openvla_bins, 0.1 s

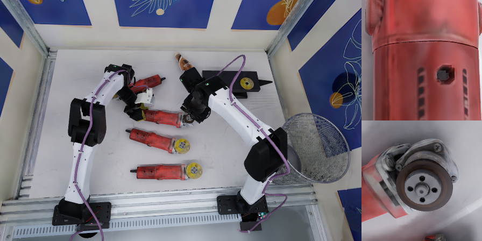R 43 -25 870, -17 27 95, 78 62 -4, 40. L -160 -29 973, 49 60 64, -13 77 -63, 50. Camera 925, 9 -39 -91

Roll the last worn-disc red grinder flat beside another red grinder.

128 128 128 128 128 128 107 127 128 129 128 126 129 177
